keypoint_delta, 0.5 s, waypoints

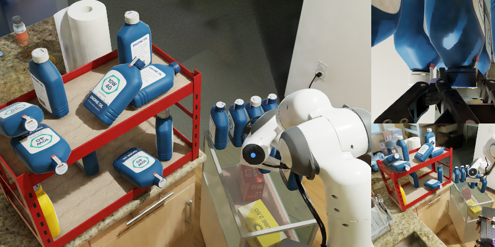R 293 1242 1183, 27 52 81, -95 3 30, 38. Camera 1315, 0 72 70, 100 0 0

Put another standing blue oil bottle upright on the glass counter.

R501485510460495517531492494
